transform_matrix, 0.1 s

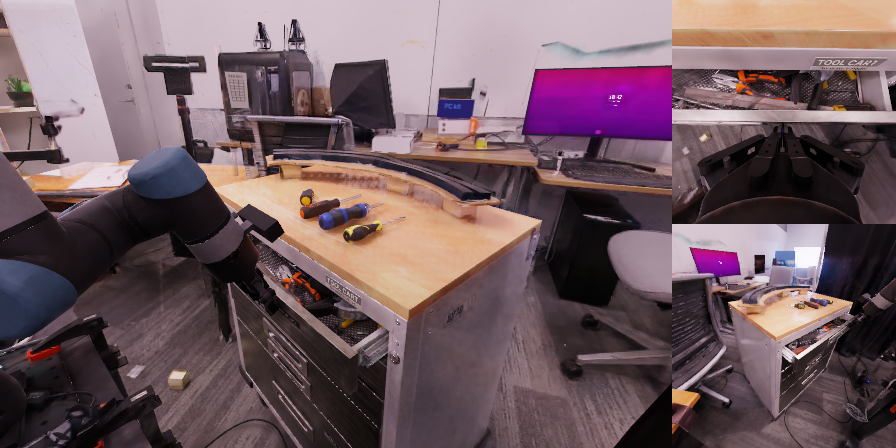R 406 -57 -71, 41 1 -91, 2 -100 0, 1. Camera 201 -495 295, 58 71 -41, 77 -64 -1
matrix: 0.911 0.015 0.412 0.406 0.013 -1.000 0.008 -0.057 0.412 -0.002 -0.911 -0.071; gripper: 0.001

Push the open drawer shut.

matrix: 0.851 0.014 0.524 0.439 0.011 -1.000 0.008 -0.056 0.525 -0.001 -0.851 -0.073; gripper: 0.000
